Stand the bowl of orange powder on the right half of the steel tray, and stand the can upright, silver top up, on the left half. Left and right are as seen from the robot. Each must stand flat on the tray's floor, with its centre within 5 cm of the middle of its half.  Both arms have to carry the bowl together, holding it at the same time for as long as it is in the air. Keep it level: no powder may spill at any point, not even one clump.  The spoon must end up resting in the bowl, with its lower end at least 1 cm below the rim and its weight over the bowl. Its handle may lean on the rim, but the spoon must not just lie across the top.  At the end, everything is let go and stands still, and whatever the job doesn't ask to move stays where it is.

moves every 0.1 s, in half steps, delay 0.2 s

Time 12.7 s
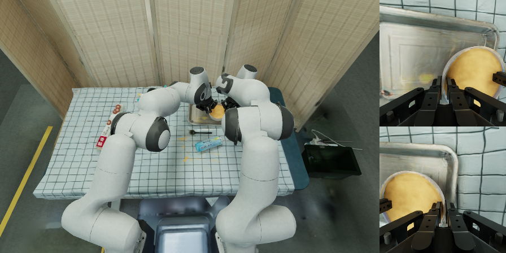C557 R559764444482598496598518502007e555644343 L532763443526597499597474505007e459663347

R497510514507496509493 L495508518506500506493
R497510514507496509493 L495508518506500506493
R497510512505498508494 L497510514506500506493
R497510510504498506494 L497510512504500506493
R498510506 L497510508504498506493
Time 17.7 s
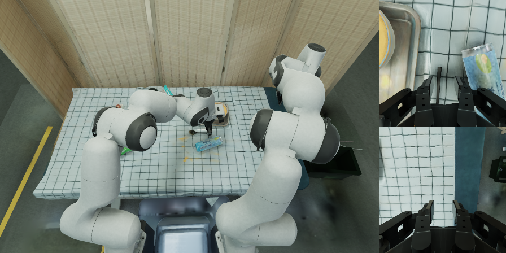C557 R623719425500600500600500503030e569625322 L530766411515599500510499401034e451643339

L497512516
L499512512
L501510508
L504506504
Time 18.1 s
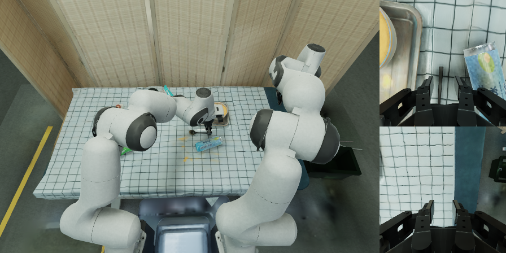C557 R623719424500600500600500504030e569625322 L530767412516599501510500400034e451644339

L506502504
L506498504
L504496504
L504496502
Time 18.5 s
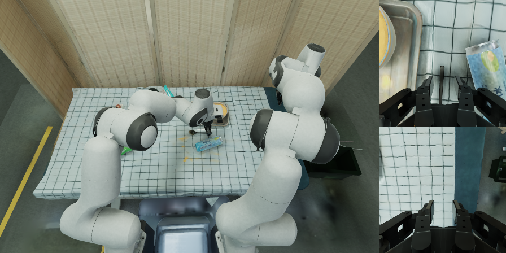C557 R623719424500600500600500504030e569625322 L529768412516599501509500400034e451645340

hold
hold
hold
hold
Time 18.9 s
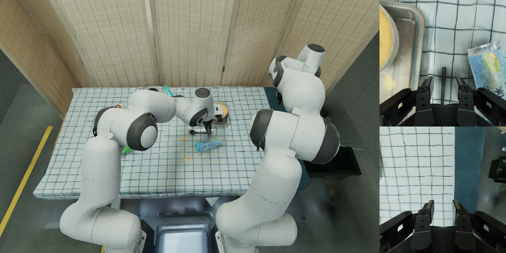C557 R623719425501600500600499504030e569625322 L530767413516599502509501400034e451645340

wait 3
L502504502498508502500
L506506506498514502500
L508506507498514500500
L508510507500508500500
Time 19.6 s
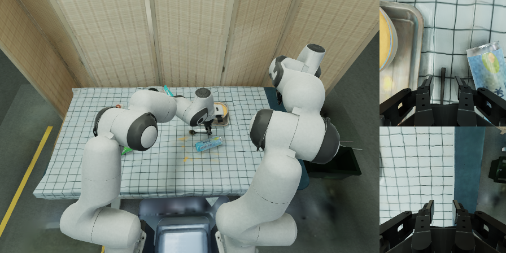C557 R623719425501600500600499504030e569625322 L530768413516599501507500400034e452645340

L506514502
L504516500
L502516500
L502516502
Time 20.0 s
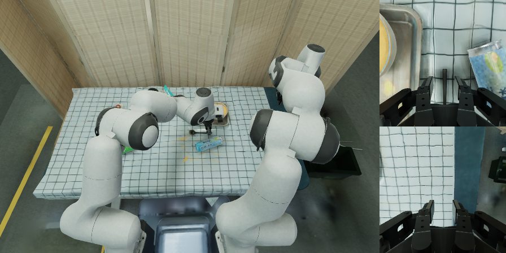C557 R623719425501600500600499504030e569625322 L531769414516599500504499400034e452647341

L500516504
L500516506
L500516506
L502516506
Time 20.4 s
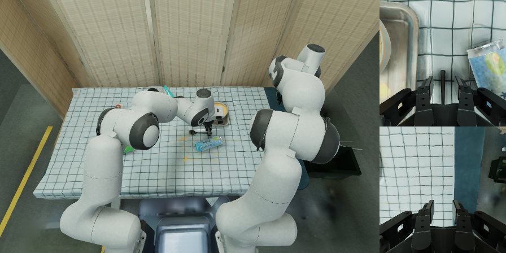C557 R623719425501600500600499504030e569625322 L531771413516599499504498400034e452648342

L501518508
L501518508
L501518508
L501520508
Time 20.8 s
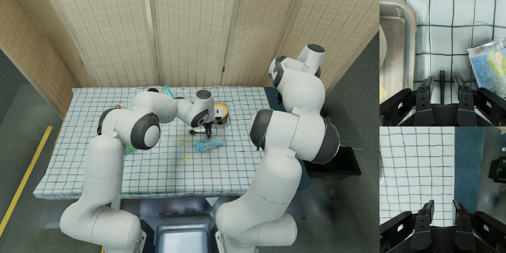C557 R623719425501600500600499504030e569625322 L530774413515599498504498400034e453649342

L500500500500500500500
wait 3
L500500500500500500466
L500500500500500500466
L500500498500500500469
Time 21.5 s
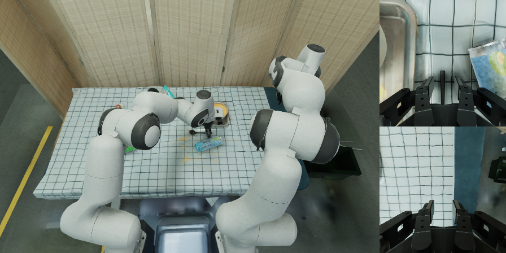C557 R623719425501600500600499504030e569625322 L530774413515599498504498400033e453649342

L498502496500500500477
L498504496500500500486
L498504494500500500494
L498504496500500500494
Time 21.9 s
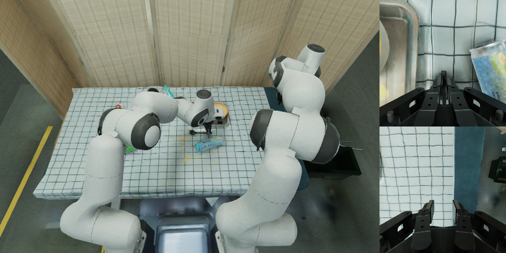C557 R623719425501600500600499504030e569625322 L531773413515599499504498400005e453649342

L498504496500500500494
L498504496
L498504496
L498504496
L498504496
L498504496
L498504496
L498504496
L498504496
L498504496
L498504496
L498504496
L498504496
L498492496
L498480496
L498450496
L498418496
L501384508500498498494
L507358519500496496494
L525362542503492488494
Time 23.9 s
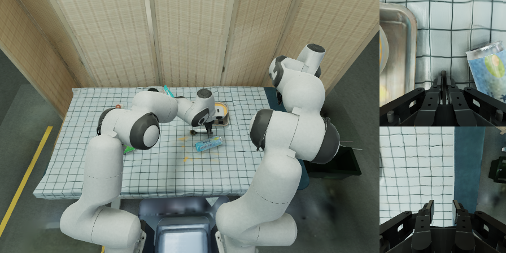C557 R623719425501600500600499504030e569625322 L531772412516599498503498400005e453649342

L544376563503490482494
L570404589504488474494
L588426609502486468494
L603442624501484464494
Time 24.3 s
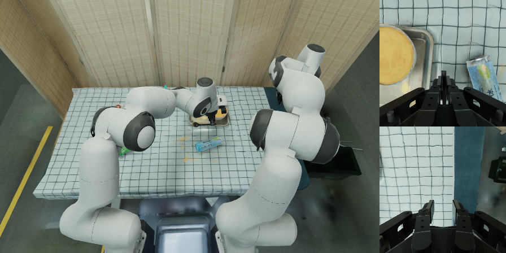C557 R623719425501600500600499504030e569625322 L536753418522598501508499400005e451643339

L613452632501482460494
L611470628501484462494
L608484620502486466494
L591508597502492474494
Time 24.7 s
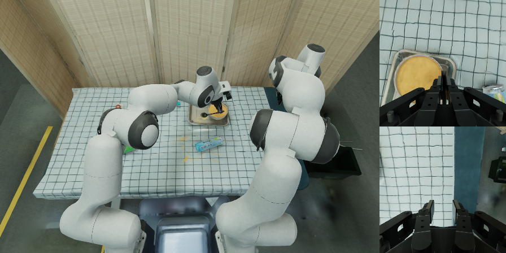C557 R623719425501600500600499504030e569625322 L548745433536593506517499401005e453651343

L575528578501496480494
L554540554501498486494
L537546541501500490494
L526534530502500494494
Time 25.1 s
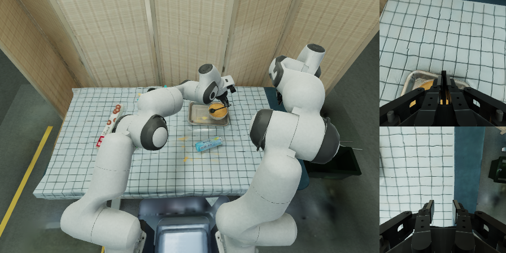C557 R623719425501600500600499504030e569625322 L558749444546589508522498403005e459666348

L520520526504502494494
L517502521504502496494
L515492519504502496494
L511488517
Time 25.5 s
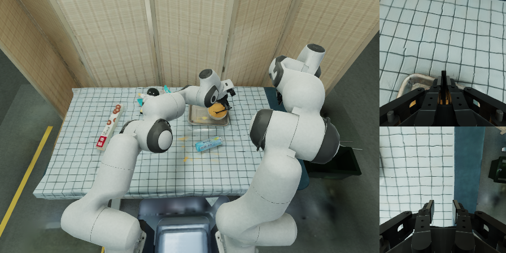C557 R623719425501600500600499504030e569625322 L560758446548588507523496403005e462675350

L509488515
L509488513
L509488513
L511488511504502498522
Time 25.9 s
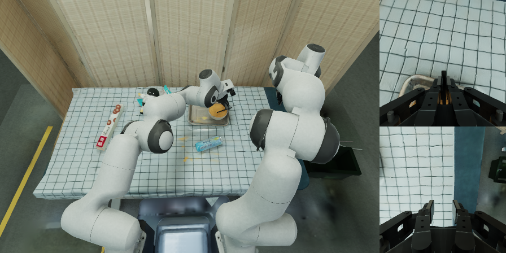C557 R623719425501600500600499504030e569625322 L561758447548587508523496403005e462676350

L511488511504502498522
L509488509504502498522
L508488507502502498513
L504488506502500500505
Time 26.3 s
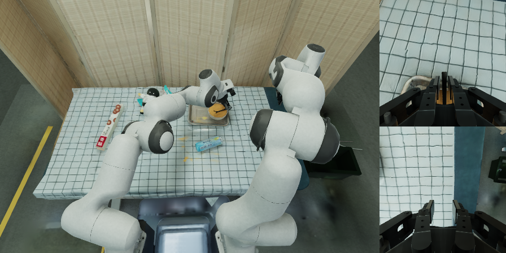C557 R623719425501600500600499504030e569625322 L561758448549587508522497403019e463677350

L500492504
L498496502
hold
hold
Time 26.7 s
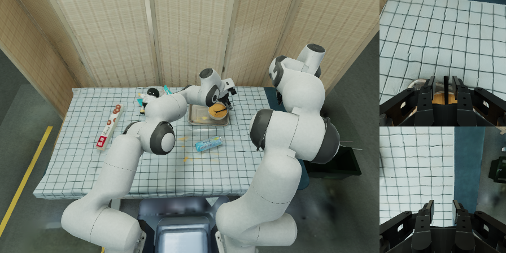C557 R623719425501600500600499504030e569625322 L562756449549587509522498402028e464678350

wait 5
L500488498
L500478498
L498450494
L497424490498500504500
L484416465495498518507
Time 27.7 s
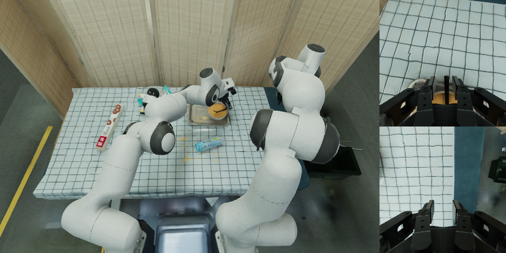C557 R623719425501600500600499504030e569625322 L562756449549587509522498402028e464677349

L474418442490496531507
L457448407486494551514
L442476380485494569509
L430500363482492579518
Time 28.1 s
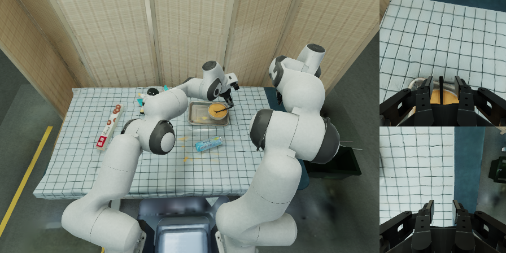C557 R623719425501600500600499504030e569625322 L561745445543590506523496403036e465671347

L424512356484490583511
L420516358484490585519
L418516364484490585511
L421520376486492577518
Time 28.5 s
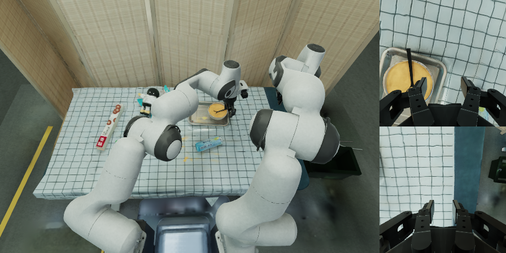C557 R623719425501600500600499504030e569625322 L555744425506600495527493404055e472662340

L430524389489492569510
L444536416494494554510
L454546437497496540500
L464548465500496524500
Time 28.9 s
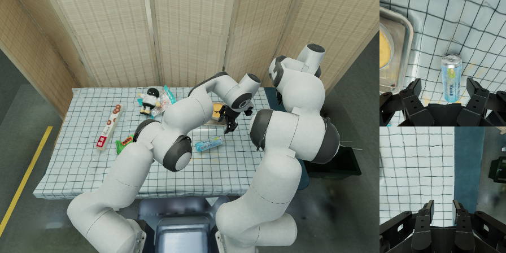C557 R623719425501600500600499504030e569625322 L545747403468594485532495405072e480661334

L469544484503498514500
L474526498503498508500
L480514505504500504500
L485506507
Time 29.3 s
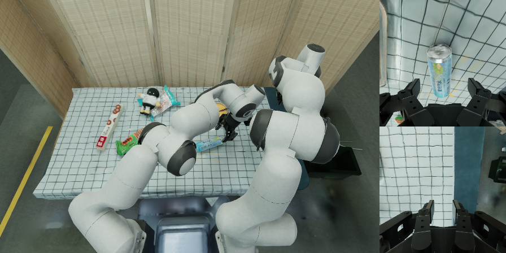C557 R623719425501600500600499504030e569625322 L542753395457589482534497406075e483663332

L489504507
L489504507
L489504507
L490504505
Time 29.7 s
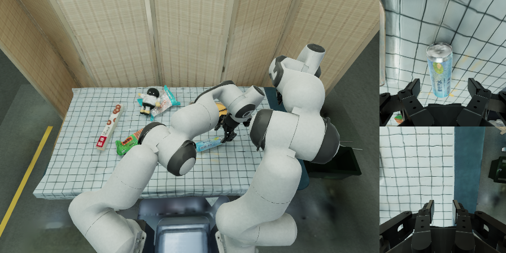C557 R623719425501600500600499504030e569625322 L541754395457588481534497406075e483663332

L492502503
L494498500
L498496500
L500494498
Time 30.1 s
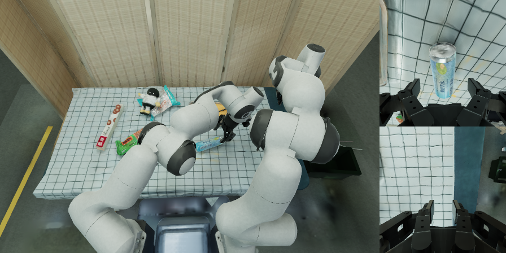C557 R623719425501600500600499504030e569625322 L540755396456588483534499406075e483663332

L502496498
hold
L502502498
L502504498
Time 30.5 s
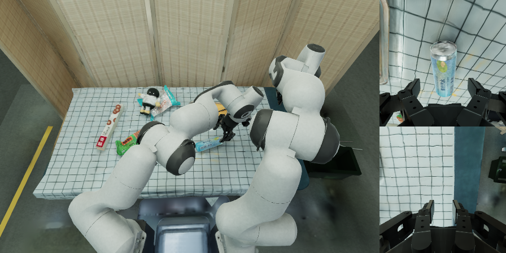C557 R623719425501600500600499504030e569625322 L540754396456588483534499406075e482662332

L502504500
hold
hold
hold
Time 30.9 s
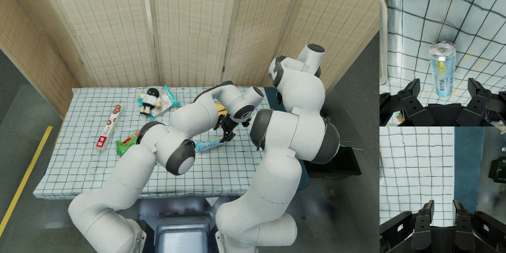C557 R623719425501600500600499504030e569625322 L540754396456588483534499406075e482661332

L498516500
L494532500502498500500
L488560497502496500500
L480582495502494500500
L474586494
L472584494
L476562496
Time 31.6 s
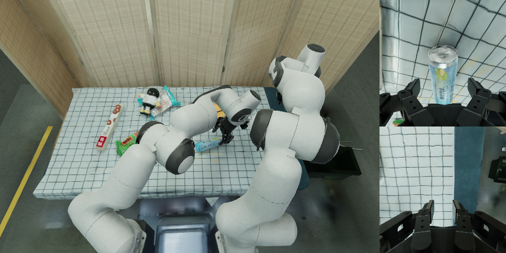C557 R623719425501600500600499504030e569625322 L538761395457589483536500407075e482662333

L482540499
L490520501
L494508504
L496502506
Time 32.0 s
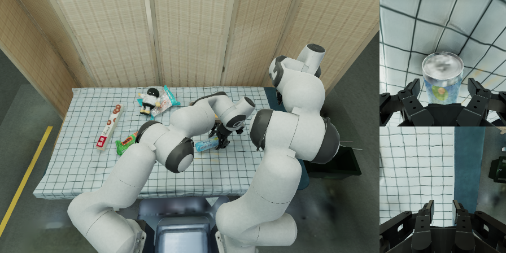C557 R623719425501600500600499504030e569625322 L535771394457589482537499407075e481663334

L496500506
L496500506
L496500506
L496500506
L498500504
hold
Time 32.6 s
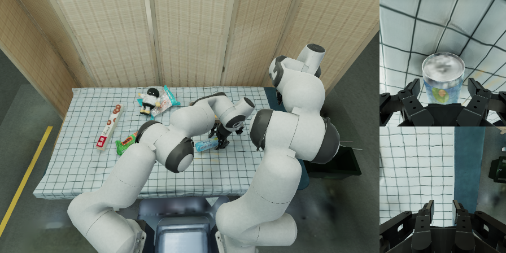C557 R623719425501600500600499504030e569625322 L535772394457589483537499407075e481663334

hold
hold
hold
hold
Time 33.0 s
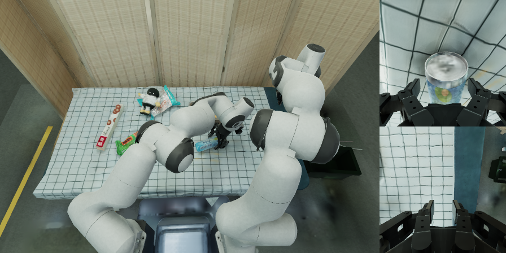C557 R623719425501600500600499504030e569625322 L534772394457589483537500407075e481663334

hold
hold
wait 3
L502498500498500500460
L502498500498500500460
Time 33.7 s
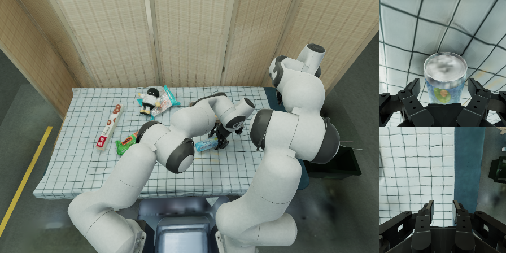C557 R623719425501600500600499504030e569625322 L534772394456588484536501407075e481663334

L502500500498500500460
L500500498498500500460
L500500498498500500460
L500500498498500500460
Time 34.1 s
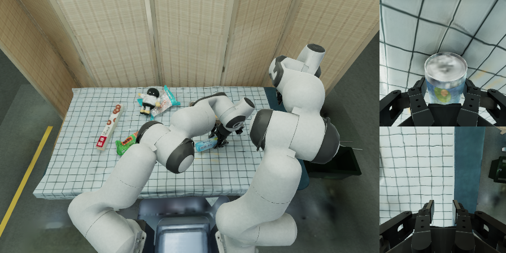C557 R623719425501600500600499504030e569625322 L535772394456589484536501407055e481663334

L500500498498500500460
L500500498498500500460
hold
hold
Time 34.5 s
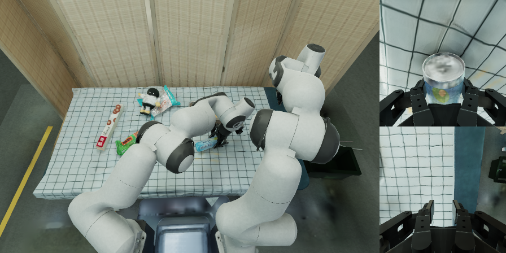C557 R623719425501600500600499504030e569625322 L535772394457589483537501407050e481663334

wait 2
L498490500
L498480502
L498452502
L500424502
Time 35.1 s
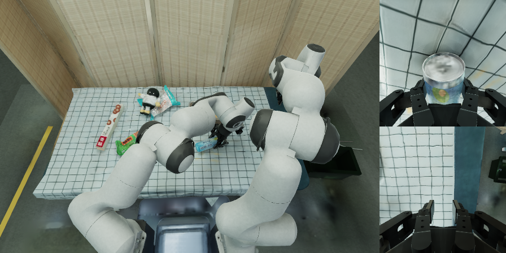C557 R623719425501600500600499504030e569625322 L535771394457589483537500407050e481663334

L497394510502500494490
L495372516505502486490
L486368529510502473490
L475374538513504461490
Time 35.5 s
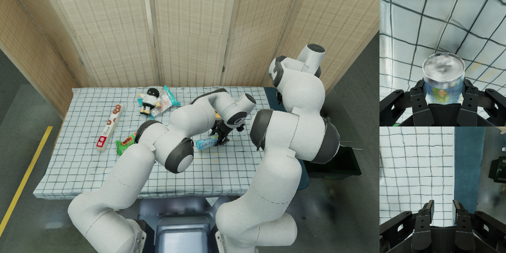C557 R623719425501600500600499504030e569625322 L536764395458589483537499407050e480660333

L466396548518504445490
L458414551521506437490
L452432551521506433490
L451442545521506433490
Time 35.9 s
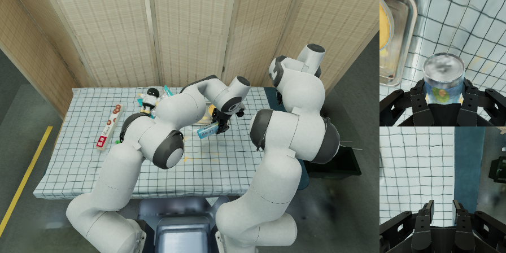C557 R623719425501600500600499504030e569625322 L536748403474596488535498407050e473648331

L455450541523506433490
L461454541525506434490
L467458542527506436490
L469462544527506436490
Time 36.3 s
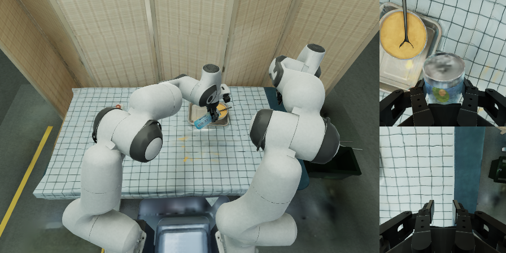C557 R623719425501600500600499504030e569625322 L531738417515599499532494405050e455635329

L470466548527506436490
L470472552527504436490
L472480558527504436490
L475488564527504436490
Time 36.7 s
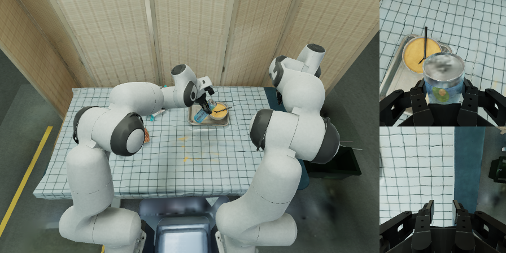C557 R623719425501600500600499504030e569625322 L527733427549587508527493404050e443632330

L479500573525502438490
L482508581522502439490
L488524581520500449490
L494534582515500459490
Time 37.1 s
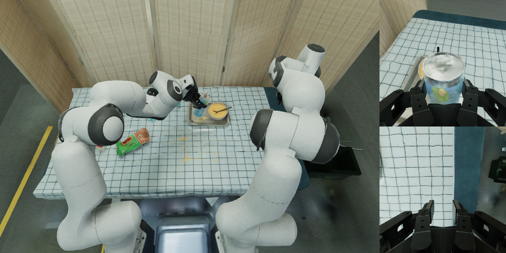C557 R623719425501600500600499504030e569625322 L521731436574565515522496403050e427638337

L505552565510498473490
L513562545507498482490
L520562526505500488490
L521560514505500492490
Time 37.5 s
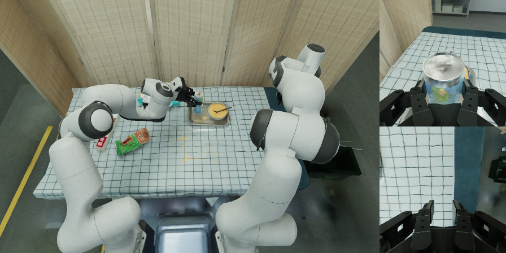C557 R623719425501600500600499504030e569625322 L516739446585550518522498402050e416652346

L521550510
L519542509
L515532509
L514524507
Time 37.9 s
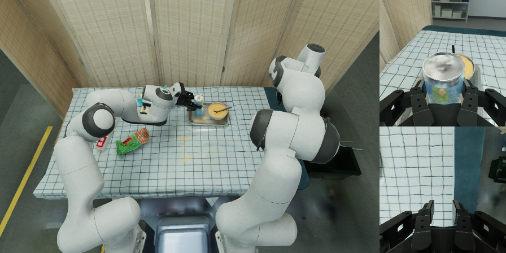C557 R623719425501600500600499504030e569625322 L517748447587546517521498402050e415661350

L512516507
L510512505
L510512503
L510512501
